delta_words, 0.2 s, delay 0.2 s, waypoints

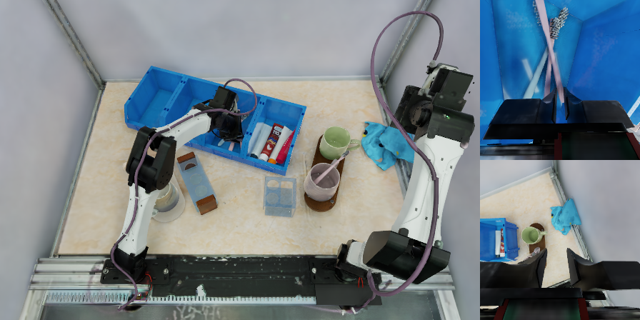R 408 649 467, 27 68 68, 92 1 -38, 45. L -22 941 615, 42 83 36, 91 -41 -11, 13. Camera 964, -2 87 49, 100 3 0

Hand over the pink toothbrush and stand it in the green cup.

R left 55 down 12 away 22 tipnear 3 ccw 6 tipleft 12 L left 17 up 46 near 3 tipnear 1 cw 1 tipleft 1 close 13
